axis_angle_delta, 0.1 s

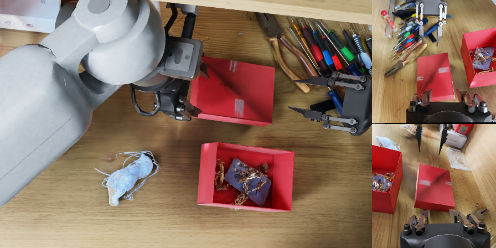R 377 -185 57, 28 68 -68, 94 -7 32, 42. L 359 -16 85, 6 -58 -81, -97 15 -18, 53. Camera 136 210 859, 21 -25 -94, 1 -97 26

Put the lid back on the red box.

right rotation: -0.79 0.28 0.54 0.1; gripper: 4.3
left position: 1.2 0.9 -0.9; rotation: -0.26 0.31 0.91 1.7; gripper: 6.2
